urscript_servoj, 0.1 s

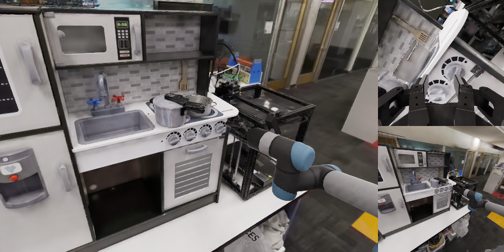R joints -209 -95 118 -195 -64 52, 604 -60 505, 99 -5 -13, -14 -55 -82, 40. Camera 143 555 920, 66 -57 -48, -63 -77 4
servoj([-3.6497, -1.6628, 2.0648, -3.3982, -1.1191, 0.9116])
rq_move(136)

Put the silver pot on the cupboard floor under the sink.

servoj([-3.7337, -1.7786, 1.7518, -2.7497, -0.9113, 0.3157])
rq_move(135)
